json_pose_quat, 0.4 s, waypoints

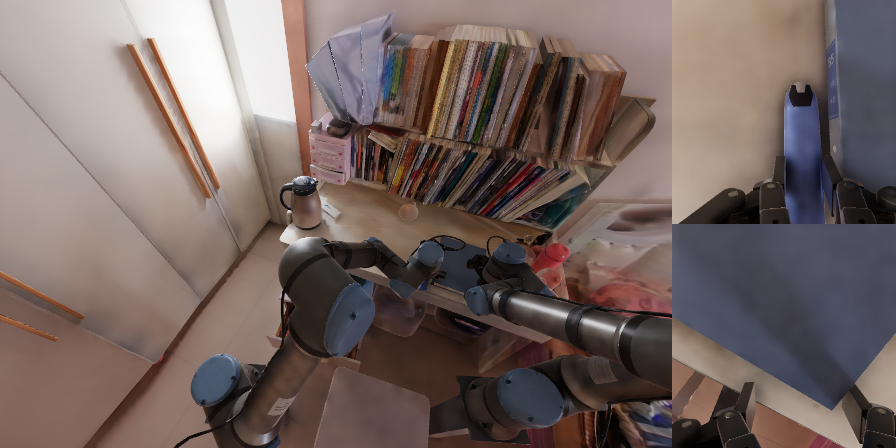R 334 -442 14, -2 -7 -100, 25 -97 6, 62. L 431 -262 27, 31 -25 -92, -35 -93 13, 27. Camera -122 73 941, 67 4 -75, 5 -100 0
{"right": {"position": [0.334, -0.442, 0.014], "rotation": [0.034, 0.991, 0.127, -0.016], "gripper": 0.062}, "left": {"position": [0.431, -0.262, 0.027], "rotation": [0.098, 0.966, -0.161, 0.176], "gripper": 0.027}}

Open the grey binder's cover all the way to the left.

{"right": {"position": [0.336, -0.438, 0.036], "rotation": [0.025, 0.992, 0.123, -0.016]}, "left": {"rotation": [0.099, 0.966, -0.161, 0.177], "gripper": 0.000}}
